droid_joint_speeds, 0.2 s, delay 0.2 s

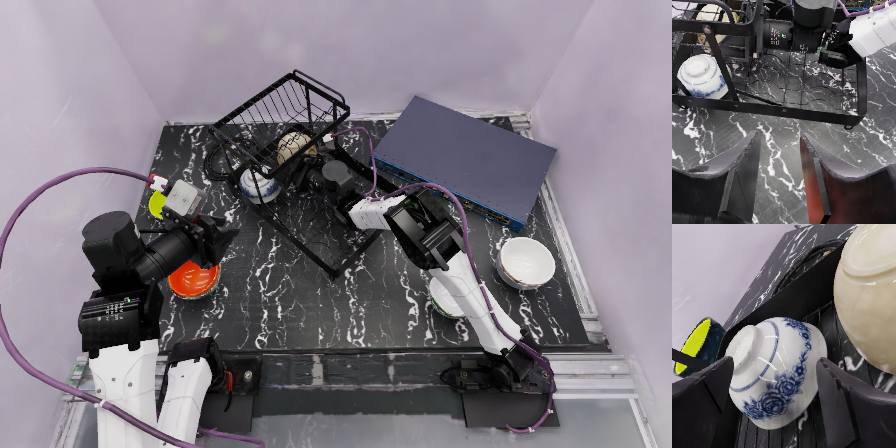R joints 40 152 102 50 -8 45, 498 186 83, 66 75 1, 54 -47 -70, 62. L joints 10 33 49 -38 43 15, 209 232 285, 79 -54 -27, -56 -83 0, 31. Camera -126 25 850, 51 2 -86, 0 -100 -2

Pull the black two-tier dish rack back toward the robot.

[0.02, 0.30, 0.67, -0.34, 0.02, 0.00, 0.31, 0.00, 0.00, 0.00, 0.00, 0.00, 0.00, 0.67]
